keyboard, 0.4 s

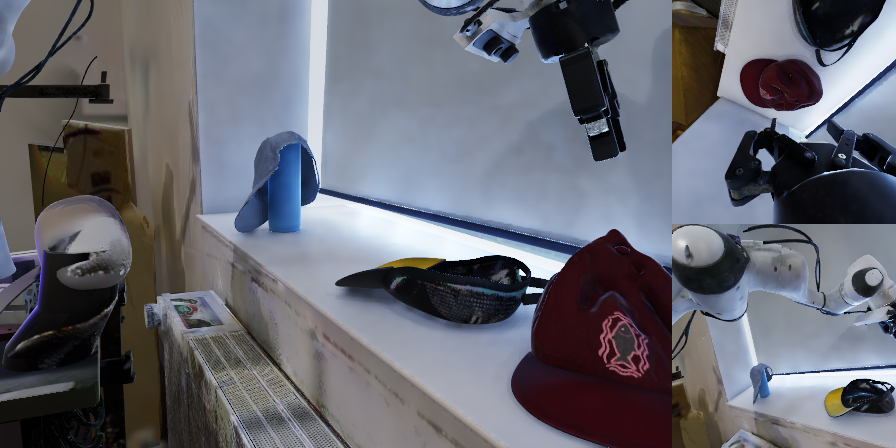R 283 35 558, 30 94 -17, 53 -1 85, 87. Camera 250, 0 19 98, 100 -1 0

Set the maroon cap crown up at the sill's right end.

-
